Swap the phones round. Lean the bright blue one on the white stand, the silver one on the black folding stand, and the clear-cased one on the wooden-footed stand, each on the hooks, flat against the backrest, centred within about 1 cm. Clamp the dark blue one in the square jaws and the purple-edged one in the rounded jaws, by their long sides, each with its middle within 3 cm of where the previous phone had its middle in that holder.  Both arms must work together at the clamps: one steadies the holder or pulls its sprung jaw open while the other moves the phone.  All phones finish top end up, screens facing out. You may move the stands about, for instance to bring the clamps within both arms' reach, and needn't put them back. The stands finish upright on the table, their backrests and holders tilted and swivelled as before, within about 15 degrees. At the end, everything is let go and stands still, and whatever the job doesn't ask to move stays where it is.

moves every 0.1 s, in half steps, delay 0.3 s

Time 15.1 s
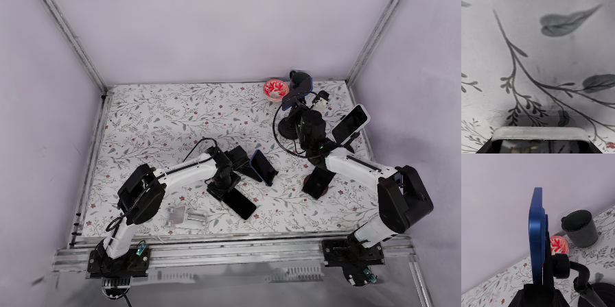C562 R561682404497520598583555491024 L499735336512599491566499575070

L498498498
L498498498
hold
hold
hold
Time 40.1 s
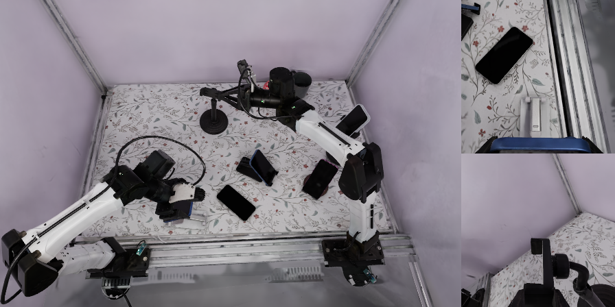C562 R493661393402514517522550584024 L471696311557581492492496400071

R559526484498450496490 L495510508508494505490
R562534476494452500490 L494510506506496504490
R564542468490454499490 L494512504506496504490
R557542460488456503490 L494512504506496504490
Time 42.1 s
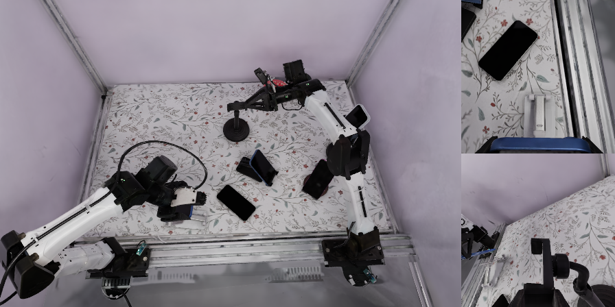C562 R514682399404522482494548587024 L471699311555583498494502400071

R506512476482492501490
R506512476482492501490
R506512476482492501490
R506512476482492501490
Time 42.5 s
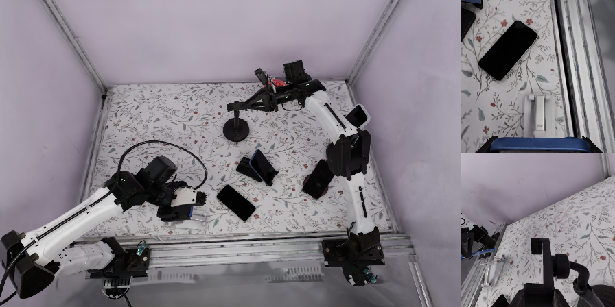C562 R514682399404522482494548588024 L471699311555583498494502400071

R506512476482492501490
R506512478482492501490
R506512478482494499490
R503510482482496499490
R503510488484496499490
R500510494488498499490
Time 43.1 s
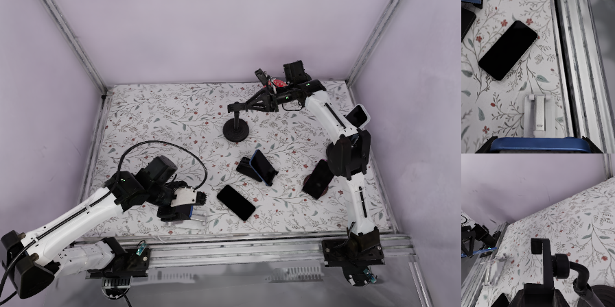C562 R514682398404521480492547588024 L471699311555583498494502400071

R502508498492500499490
R498506502
R498506506
R498506506
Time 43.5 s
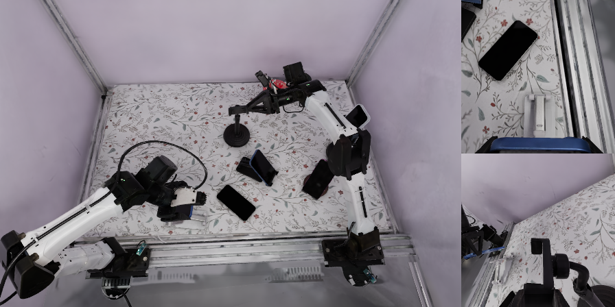C562 R515682396405520477490553584024 L471699311555583498494502400071

R500504506
R500504506
R500504504
R498504504
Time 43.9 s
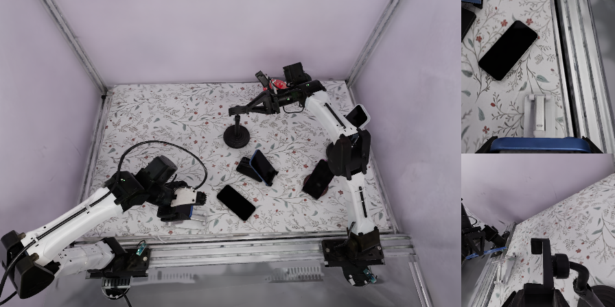C562 R515682396405519476490555583024 L471699311555583498494502400071

R500504504
R500504502
R500504504
R500504502
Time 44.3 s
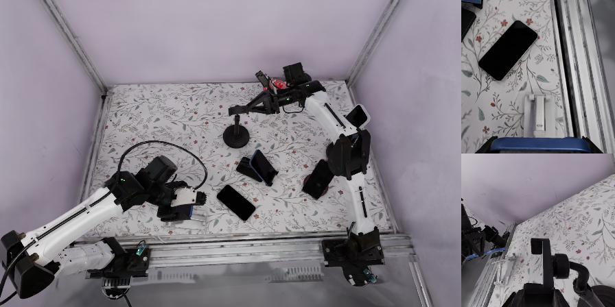C562 R515682396405518476490555583024 L471699311555583498494502400071

R500504502
R500504502
R500504502500502496524 L502506498498500498490
R502504502500502496524 L504512498
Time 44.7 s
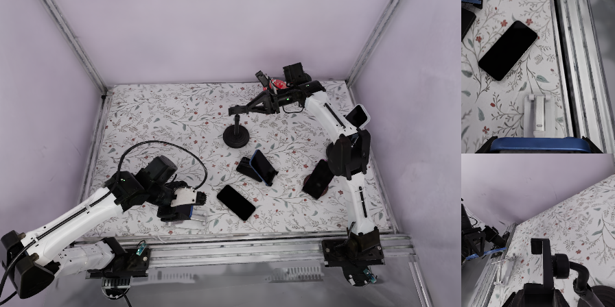C562 R515682396405518476490555583024 L471699311555583498493502400071

R508502505500502496523 L508526503499498492490
R516500507 L513532509501496484490
R527496510 L515536511501496480490
R537496515 L517532515504496478490
R549504512 L515518519505496482490
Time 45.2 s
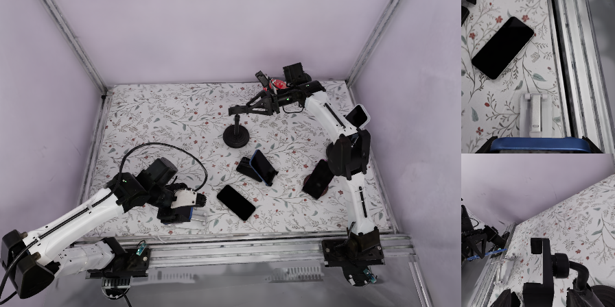C562 R515682396405518476490554583046 L470703309555583495493499400071

R556508504492502495500 L510512523507496484490
R547508489493500491508 L508504523507496488490
R536502478497500490508 L505504520507496492490
R522504469503502486518 L503506516504498494490
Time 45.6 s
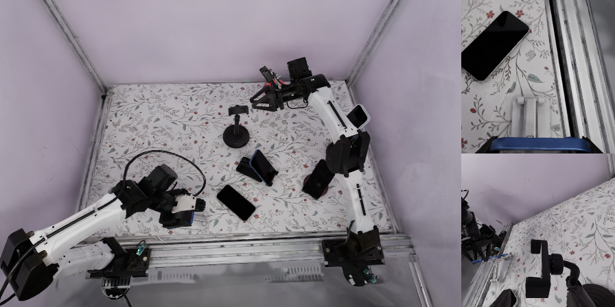C562 R519679399404520478491550586047 L471710308559581494493498400071

R519518461506504478513 L503506516
R518518451512508475521 L503506516
R514490451530510478513 L503506514
R516488447538514479519 L503506514
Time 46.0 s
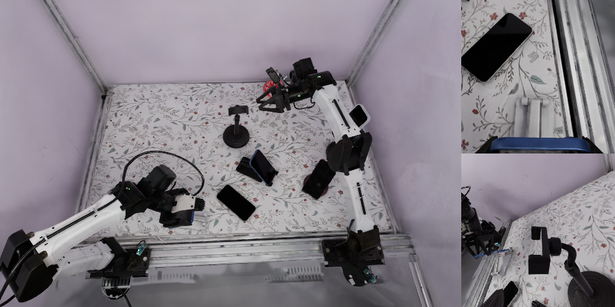C562 R524680398405522479492551586058 L471711309561579495494499400071

R510494447540516479511 L503506514
R504510444540522477511 L503506514
R504524444540526477505 L503504512
R506530444539530481500 L505504510
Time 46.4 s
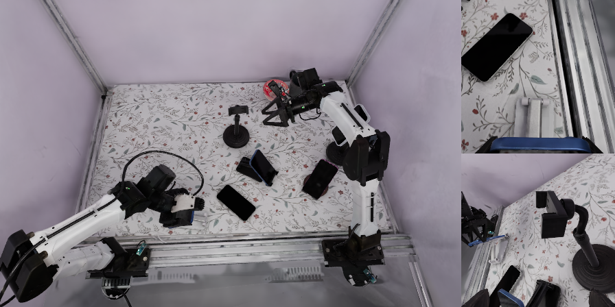C562 R529686387408536484504549587086 L471711309561579495494499400071

R506526450543534483500 L503502510
R504512472539530489500 L503502510
R502512474539532493500 L503502510
R502512478536532495500 L501502510
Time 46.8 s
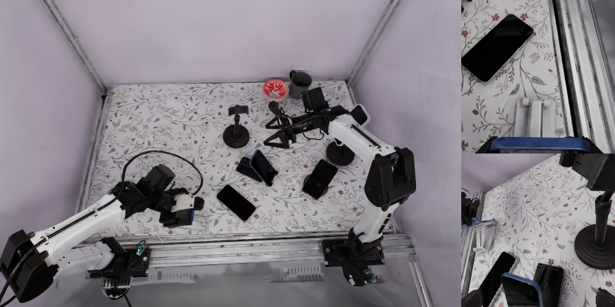C562 R531693373413549497517536592094 L471711309562578495494498400071

R506524468532532494500 L501502508
R501504486526524498500 L500502506
R500494498526524500500 L500502506
R504494502522522502500 L500500506
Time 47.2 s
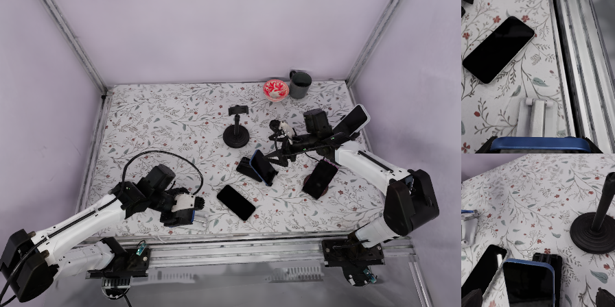C562 R532699363417553514529521593094 L471711310563578496494499400071

R505506490518520501500 L500500506
R505502488516518501500 L500500506
R502494496516516501500 L500500506
R502492500516516503500 L500500504
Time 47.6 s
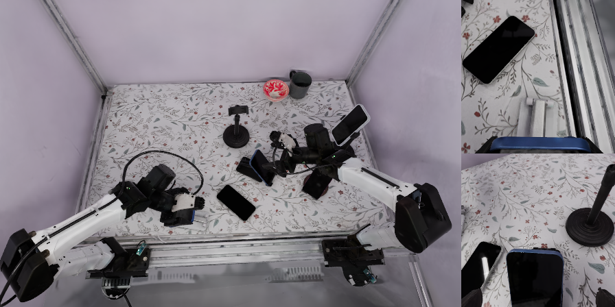C562 R533702358419553526537511592094 L471711310563578496494499400071

R502492500514514503500 L500500504
R502496498512514503500 L500500504
R502494498512512503500 L500500504
R502492500510512503500 L500500504
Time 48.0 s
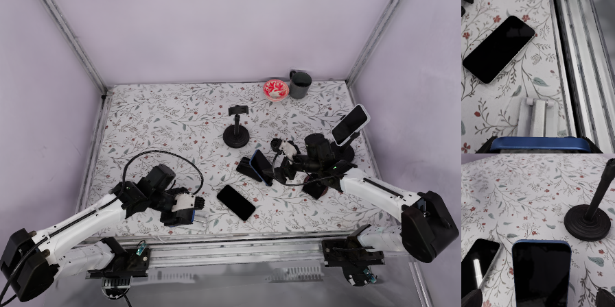C562 R534703355421552532541506591094 L471711310563578496494499400071

R500490504508510503500 L500500504
R499488510506508502500 L500500504
R497490510506506502500 L500500504
R499490508504506502500
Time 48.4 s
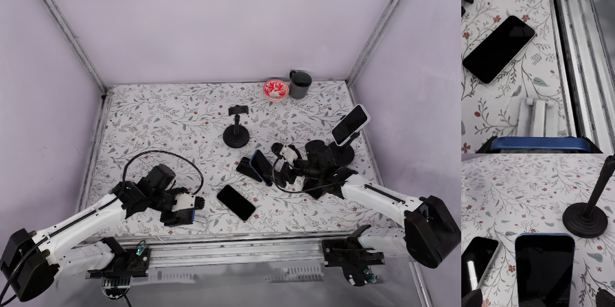C562 R535705353422552536544503590094 L471712310563578496494499400071

R497490508504506502500
R498492506 L498496498
R498494504 L498494496
R500496502 L498494494
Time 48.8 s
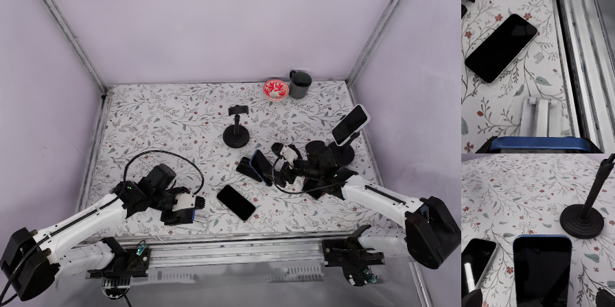C562 R535704354423551539546501589094 L471712311562579497494501400071

L498494494
L498496494
L498496494
L498496494
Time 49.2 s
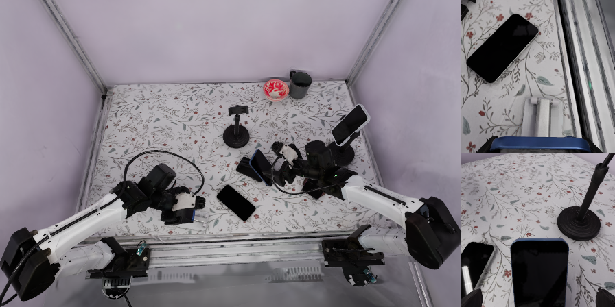C562 R534703354423550540547501588094 L471712311562579498494502400071

L498496494
L498496494
L500498494
L498500494
L498500494
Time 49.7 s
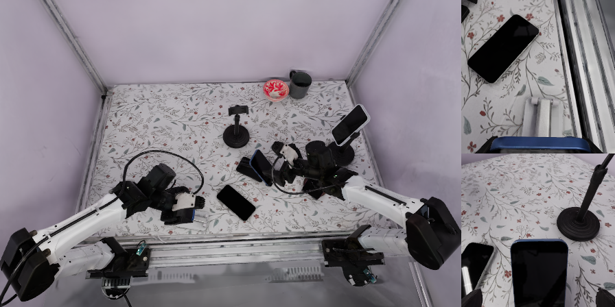C562 R534703354423549541547501588094 L471712312562578498494502400071

L500500496
L500500496
hold
hold
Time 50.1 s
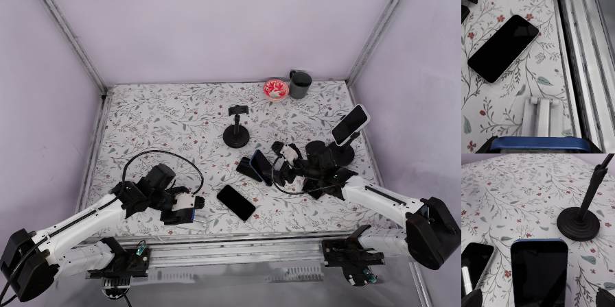C562 R534703354423549541547501588094 L471712311562578498494502400071

hold
hold
hold
hold
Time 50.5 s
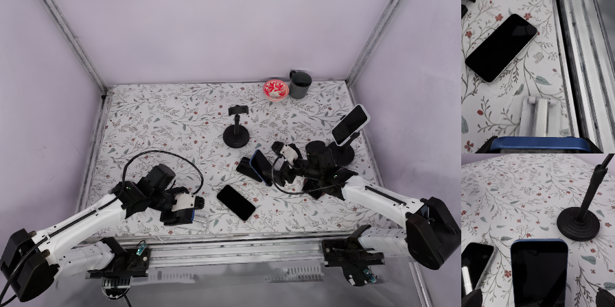C562 R534703354423549541547501588094 L471712311562578497494501400071

R496504502 L502500502500500500525
R490508503 L502500502500500500525
R479514511 L498496502502498500523
R469522520500498502500 L494492504
R460526527 L486484505
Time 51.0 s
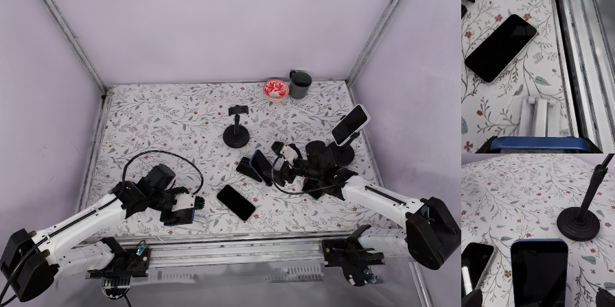C562 R534703354423549541547501588094 L471712311562578497494500400082

R456516533 L480478505
R455500535506502506500 L478476504
R464480534509502509500 L482484499
R466472534509504509500 L482488495500504504500
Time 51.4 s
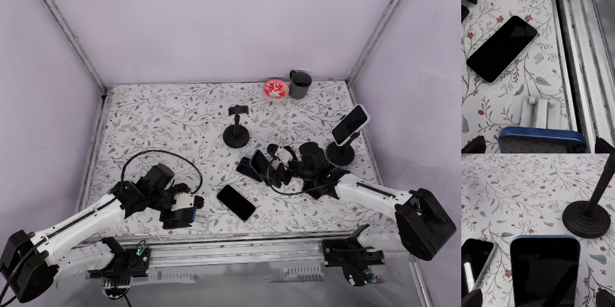C562 R531710354424553538546502589094 L470710311563578497495501400094

R470474532509502509500 L482490493500506504500
R468480530507502509500 L482486495502504504500
R470486528506502506500 L482486495502504504500
R472486526506502506500 L482488493502504504500
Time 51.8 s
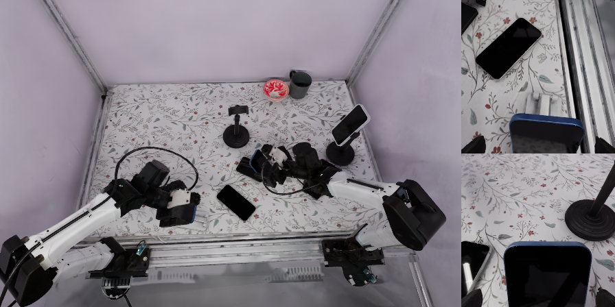C562 R528712356424553538545502589094 L469707312563577499497501400094

R470482528506502506500 L482490493502504504500
R472482528505502508500 L482490495
R476480526506502506500 L486492495
R480478523506502506500 L490496495
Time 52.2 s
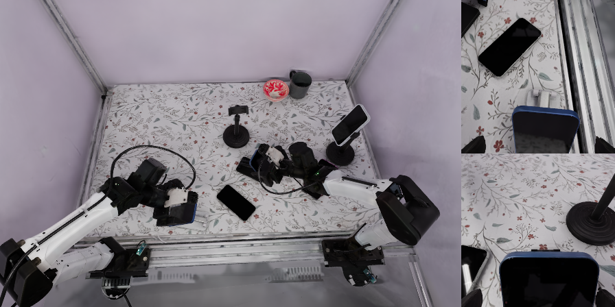C562 R526713357423552538545502589094 L467705312563578498497500400094

R483476519506502506500 L494500494
R483476519506502506500 L494502494
R485478519506502506500 L494500496
R485478519506502506500 L496500496
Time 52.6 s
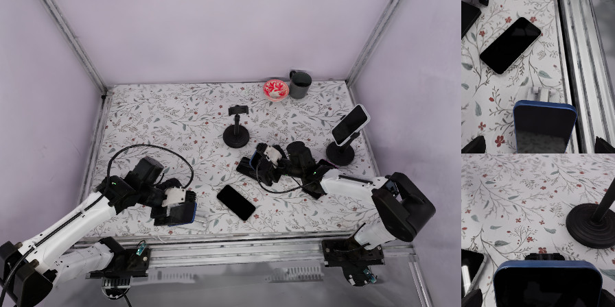C562 R524714358423552538545502589094 L465704312562578498497500400094

R487480515504502504500 L496500496
R491486509
R498494504
hold
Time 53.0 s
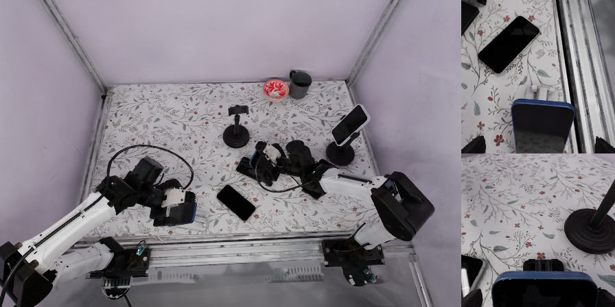C562 R523713359423550539546502589094 L465704312562578498496500400094

R502506498
R502506498
R502506498
R502506498
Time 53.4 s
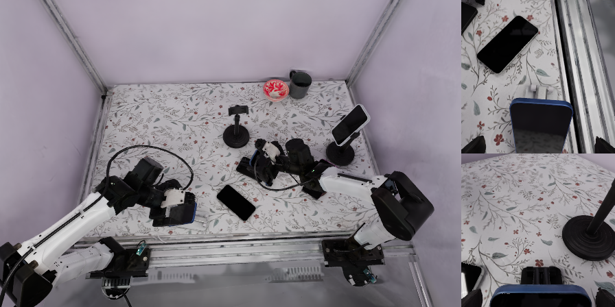C562 R522710361422548540546501589094 L465704311562579497495501400094

R502504498
R502504498
R502504498
R502504498
R502504498
R502504498
R502504498
R502504498
R502504498
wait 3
R500502500500500500460 L499492510498498496500
R500502500500500500460 L501484516496494494500
R500496498502500504460 L505464536491486487489
R502490498504500506460 L510450551485482481489
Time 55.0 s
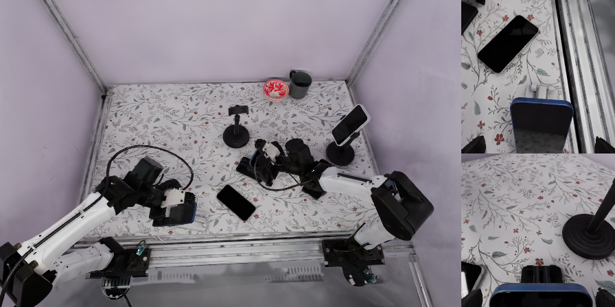C562 R522711361422549540546501589094 L465704311562579498495501400094

R502478498505500510460 L519450566480478475480
R502466500507500515460 L527454568478478470487
R502458500509500517490 L530464562478480470492
R502444500509500519490 L539468569480482469487
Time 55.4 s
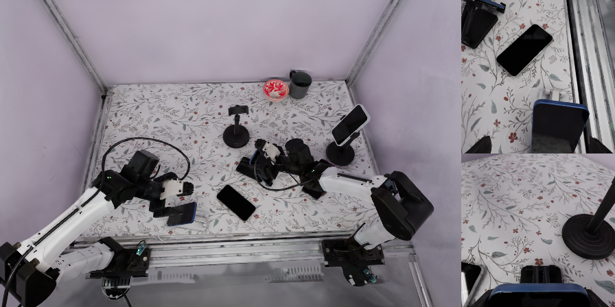C562 R522711361422549540546501589071 L465698319565576503503502400082

R500428498509500519490 L545470577484482467488
R500414500511500521490 L548474584484482465491
R500402506507502519490 L548476588485484463490
R497396512503504516490 L550474592487484463491
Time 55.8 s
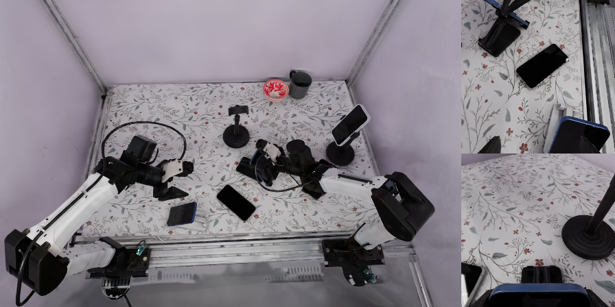C562 R522710361422547541547502588071 L468694329572569505514492401064

R495390520499508514490 L549472596487484463494
R493400520503506514490 L539474567490490469500
R486396525501512514490 L533472569490490469500
R482396531499516512490 L531470572488490469500
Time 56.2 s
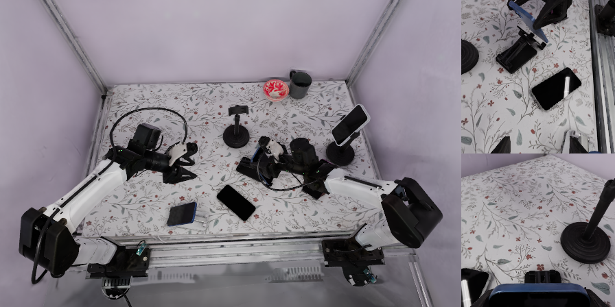C562 R523704360421545542548503588071 L473693340578562508522484404051

R475384540495520512490 L534468589486488465500
R479398537499516512490 L525478570488492471500
R471412536497518512490 L523480568488492471500
R465434540493520512490 L523474570486494471500
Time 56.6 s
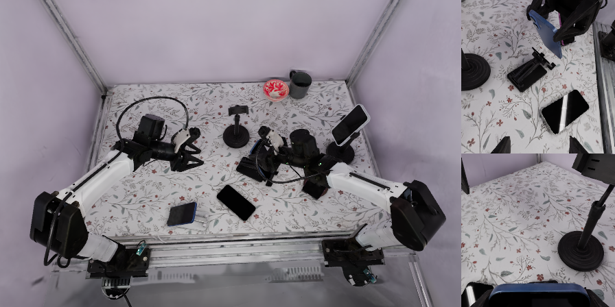C562 R521693364422544544553508585071 L479691353585552511527476407051

R454428551491524511490 L528470586486492467500
R463428541497520514490 L521476570488494471500
R465420546501524516490 L521480566486494471500
R462420549501526518490 L525476568486496471500
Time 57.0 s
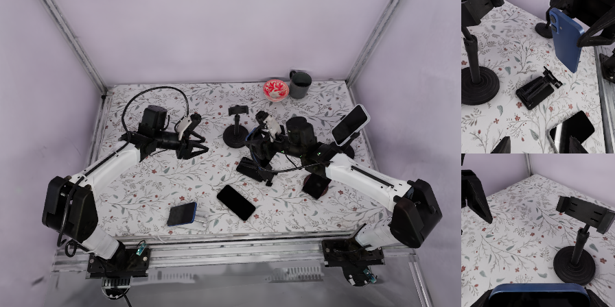C562 R517684368424543549558511581071 L482690362588545513530468410051

R454416557501528518490 L529470578488496469500
R458422549503522518490 L521476566490496473500
R471430542503522516490 L518480553492498477500
R477436538503520516490 L517478543493500479500
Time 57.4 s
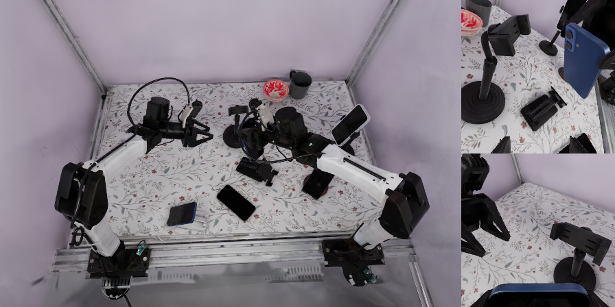C562 R511677375428543554565516574071 L485689373592536516531458414051

R477436538505518516490 L517476541495500480500
R478438532507516517490 L516482535495500482500
R482442527507514515490 L510488527495500486500
R484442523507512515490 L510488525497502488500
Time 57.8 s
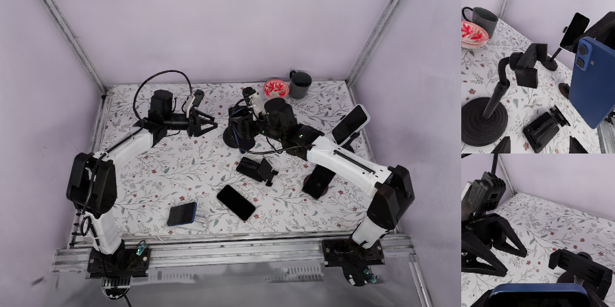C562 R505672382432541561572521566071 L490686384595527518529451418051

R484440521507510515490 L509488521499502488500
R486442521509510515490 L509490519499502490500
R486444521509510513490 L509494517497502490500
R487446519509508513490 L509494517499502490500
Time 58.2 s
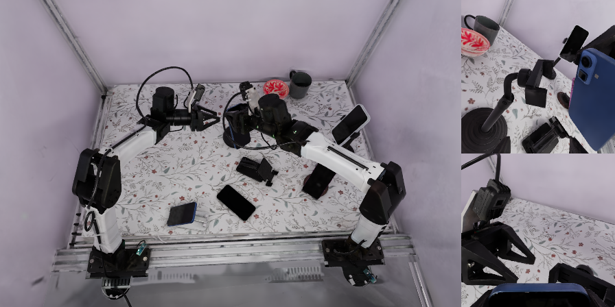C562 R502670386435541564575523562071 L491685389596522519528447420051

R489446515509506513490 L507496511499504492500
R493448512509504513490 L504498504500504494500
R495448508509504513490 L502498500500504496500
R496448506509504513490 L502498500502504496500
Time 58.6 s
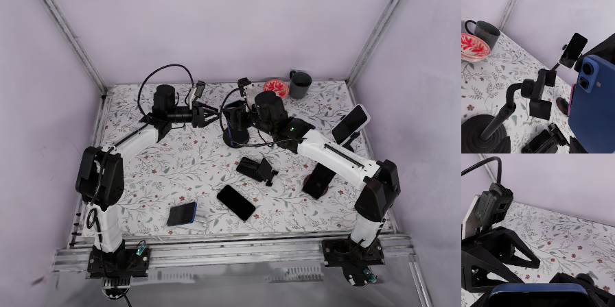C562 R501669388437540566577524559071 L493684391596519519527445421051

R496448506511504513490 L502500500502504496500
R496448506511502511490 L502498500502504496500
R496450506511502511490
R496456504509500511490
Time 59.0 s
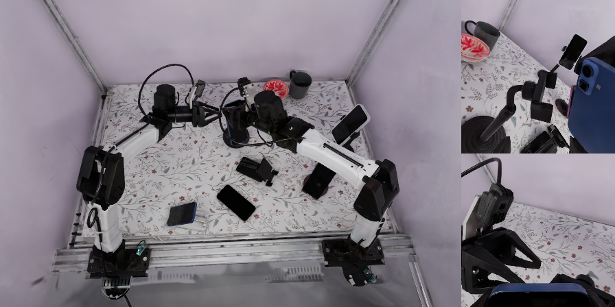C562 R501669388437541566577524558071 L493684392596519519526444421051

R496470502507500509490
R498482500504500504490
R500488500
R500492498
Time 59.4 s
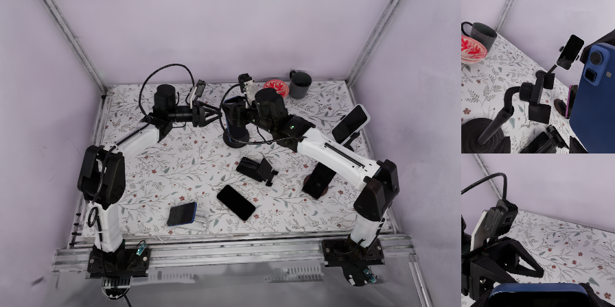C562 R500665389437536568577525558071 L493683391597517518524444421051

R502494498
R502496498
R502496498
hold
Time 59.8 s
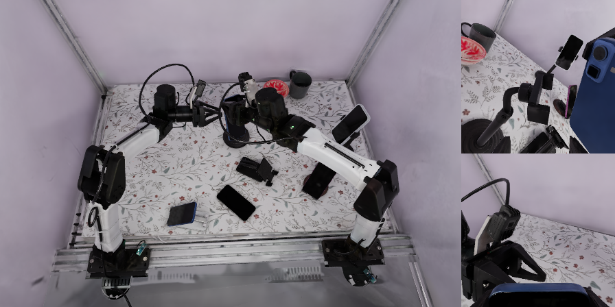C562 R500663389436535569577525559071 L493683392597517517524445420051

R500496498
hold
R502496498
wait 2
L504502500
L508504501
L518504501
L526506502
L536506503
L538506503498500502500
L540506499
L530504498
L524508498
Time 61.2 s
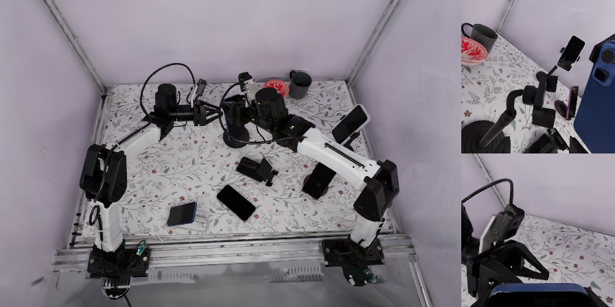C562 R500663389436535569577525559071 L494684393597517518524444420051

L524508500
R500504502 L528510500
R500504502 L526510498
R500504502 L524510496
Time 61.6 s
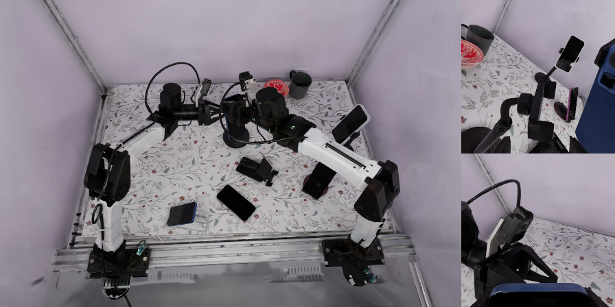C562 R500663389436534569577525559071 L498683393597516517523445420051

R500504500 L520508495
R500504500 L518508497
R500504500 L516506497
R500504500 L514508497
